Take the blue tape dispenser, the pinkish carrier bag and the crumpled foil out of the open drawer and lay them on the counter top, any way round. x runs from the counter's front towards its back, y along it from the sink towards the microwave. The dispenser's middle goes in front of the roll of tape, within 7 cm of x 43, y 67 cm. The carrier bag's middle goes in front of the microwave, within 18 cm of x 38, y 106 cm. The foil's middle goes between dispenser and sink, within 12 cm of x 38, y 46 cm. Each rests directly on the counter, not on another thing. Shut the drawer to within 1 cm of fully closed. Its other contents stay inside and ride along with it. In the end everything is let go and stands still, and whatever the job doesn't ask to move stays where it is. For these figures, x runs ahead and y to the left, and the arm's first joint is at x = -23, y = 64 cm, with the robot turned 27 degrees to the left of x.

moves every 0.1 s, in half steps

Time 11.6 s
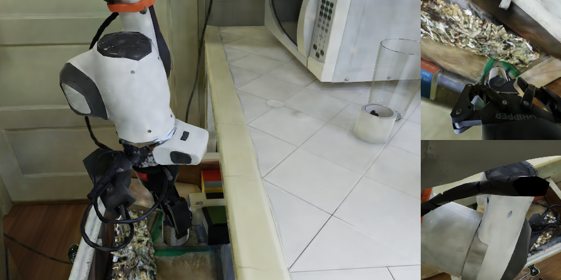C533 R482616361510599506449500586088e435453356

hold
hold
hold
R500500500502500500460
R500500500502500500460
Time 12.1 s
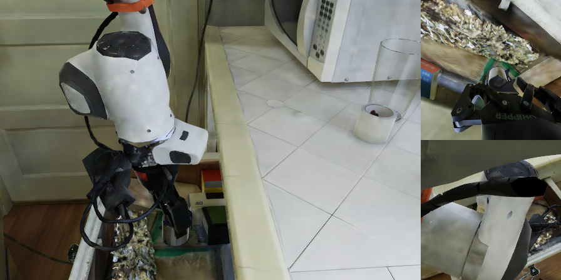C533 R482616361510599506449500586080e435453356

R500500500502500500460
R500500498500500500460
R502502496500500500460
R500502498500500500460
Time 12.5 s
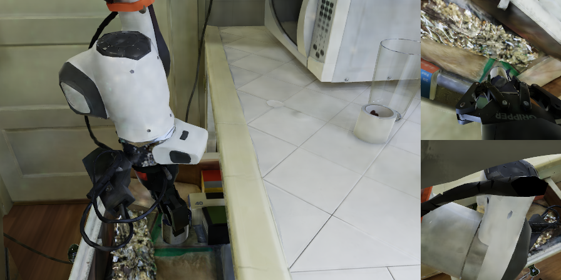C533 R482615362510599506449500586064e435453356

R500502498500500500460
R500502498500500500460
hold
hold
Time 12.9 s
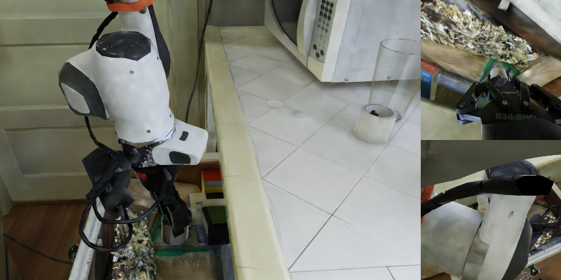C533 R482615361510599506450500586063e435452356

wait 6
R497484490
R493464482
R488436479
R487410481
R485378493502502500490
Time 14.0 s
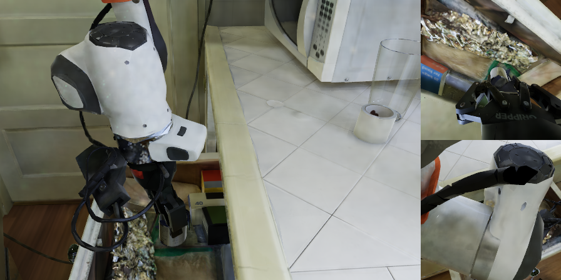C533 R482610357510599505449501586063e429448357

R482352505504508500490
R481334515504520500490
R478326522506530500490
R476330524506536500490e294432427
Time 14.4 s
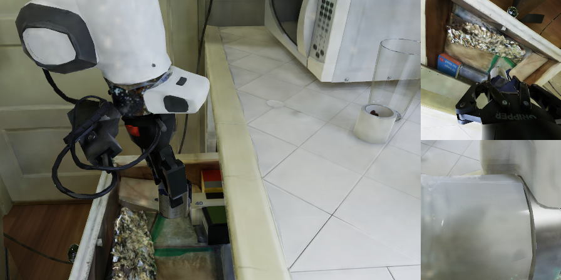C533 R483590356511599503454503589063e408436357

R475336518506538500490e302452426
R483354513506538500490
R491372509506536500490
R504396506504532500490
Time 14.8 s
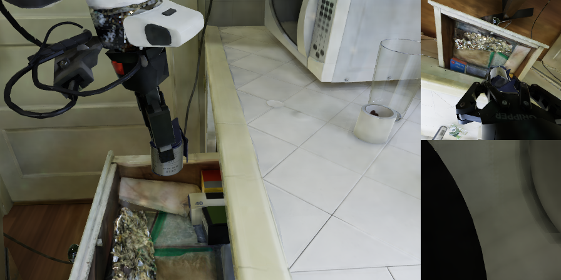C533 R482569359512599503469501595063e386431350

R514412505502530502490
R533428508500530502490
R549438508500530502490
R565452509500530502490
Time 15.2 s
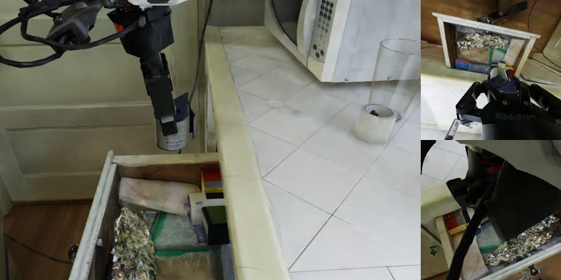C533 R486559360513599503482500598063e380431349

R575464510500530504490
R589480511498530504490
R601494515498530506490
R583504514498524506490
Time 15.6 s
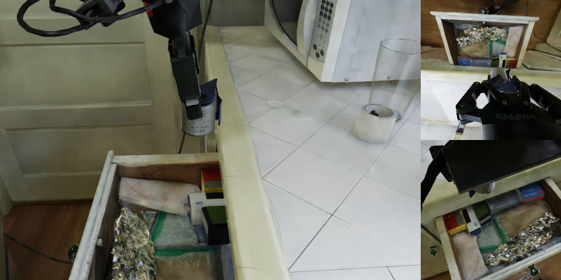C533 R496555362515599501494500600063e385431351

R589510515500526506490
R594512517500526506490
R604508520502530506490
R582508520502522506490
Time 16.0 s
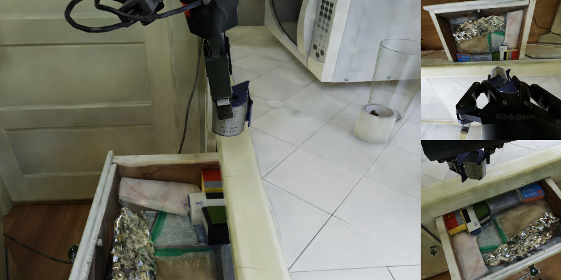C533 R508556363515599498504501600063e396432354

R586508522502524506490
R590508523502526506490
R600506527504528506490
R582506524504522506490
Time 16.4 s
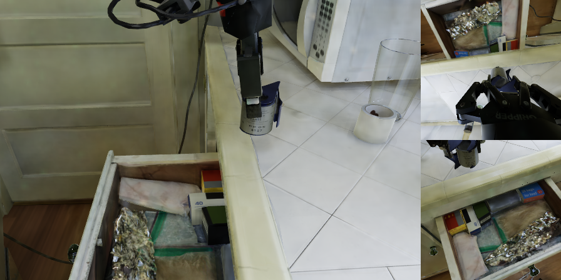C533 R518556364514599497513501599063e405435356

R586508526502524506490
R590510527502526506490
R586508530502524504490
R584514530504522504490
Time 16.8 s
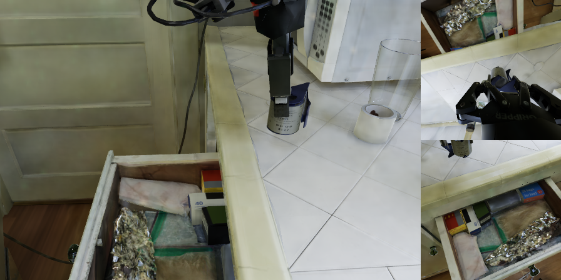C533 R530557366514599496523501597063e415439359

R574520529504520504490
R558518526502518506490
R546524523502514506490
R536524521502512504490
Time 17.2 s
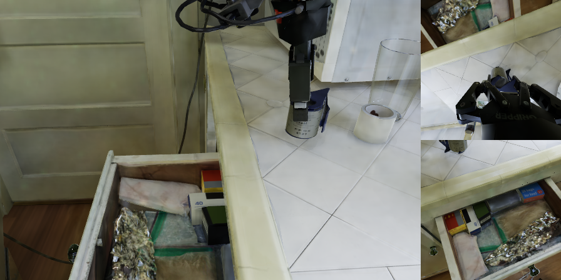C533 R537560367513599495529501596063e422443361

R530524520502510504490
R524520520504510504490
R517518519504508502490
R513516519504506502490
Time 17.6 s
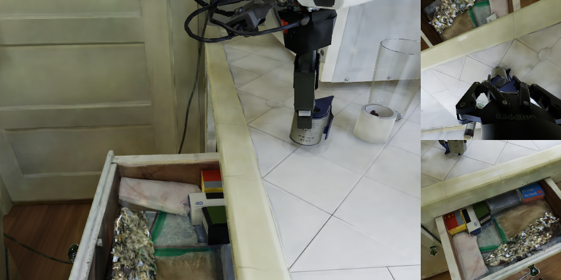C533 R539563367512599495531501595063e426445362

R513518517502506502490
R513518517504506500490
R515518517504506500490
R515512517504506500490
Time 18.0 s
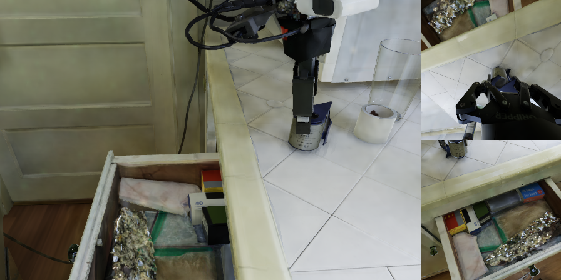C533 R539566367511599495531502595063e427446362

R515506517504506500490
R515502517504506498490
R513502517
R513502517
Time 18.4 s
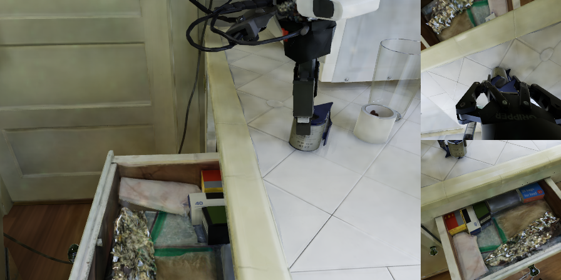C533 R539566368511599496532501595063e427447363

R511502515
R509502509
R506502502
R502502498
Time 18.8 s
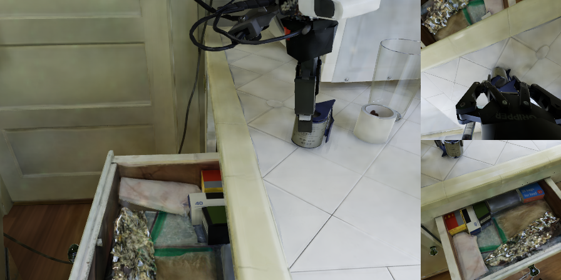C533 R541566370511599496533499594063e428447363

R500502496
hold
hold
hold
hold
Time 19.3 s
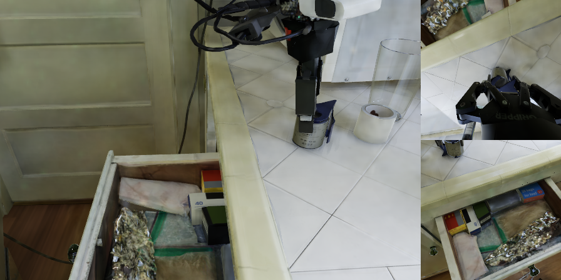C533 R541566370512599496534500594063e428447364

R498502500498498502518
R498502500500498502518
R498502500500498502518
R498500500500498500512
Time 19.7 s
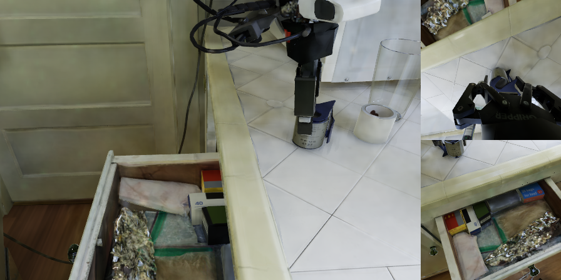C533 R541567370511599496534500594080e428447364

R500474500
R500450500
R496430498500500500500
R486414495
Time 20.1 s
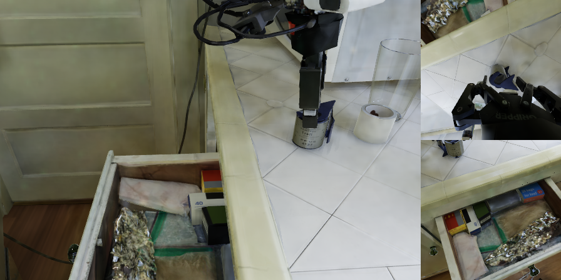C533 R542564370512599496534499594082e428447364

R469418490498504504500
R459428487498508506500
R442450478498512506500
R428466471498516506500
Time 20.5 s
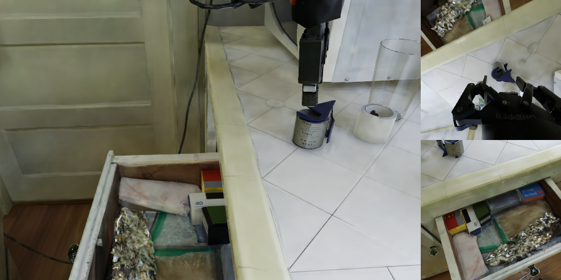C533 R540554368511599497537499593082e422443362

R409486463499522508500
R392498456497526508500
R397500462497524508500
R393500462497526508500
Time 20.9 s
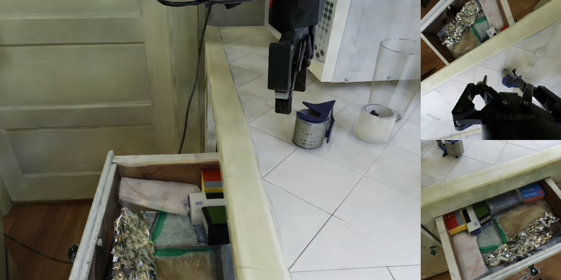C533 R531555363507600496547500588082e418440360

R393500462498526506500
R389502458498528506500
R407498467498522504500
R407498467498522502500
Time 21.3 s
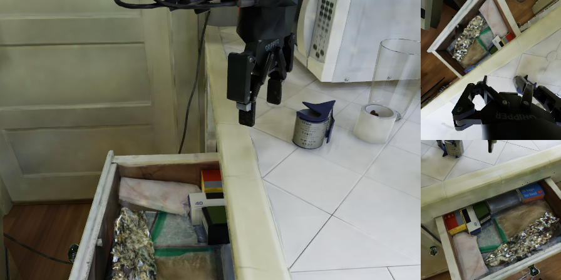C533 R519557358502600496558502581082e411437358

R405500465498524502500
R397504460496526504500
R415500466498520502500
R415500466498520500500
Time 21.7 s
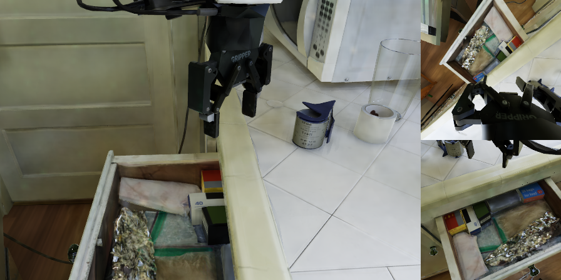C533 R507559353498600495568505573082e404434355

R411500462498524500500
R409502459498526500500
R403508457498526502500
R401512457498528502500
